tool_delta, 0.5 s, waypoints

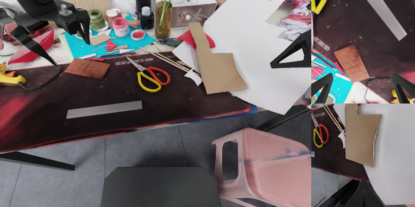R 282 228 243, -45 85 26, 89 40 23, 0. L -217 236 296, 8 100 -6, -59 0 -80, 99. Base. Camera 364, 0 86 51, 100 0 0

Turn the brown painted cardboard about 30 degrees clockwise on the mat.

R500500500500500500500 L493476530504495478490 B500500500
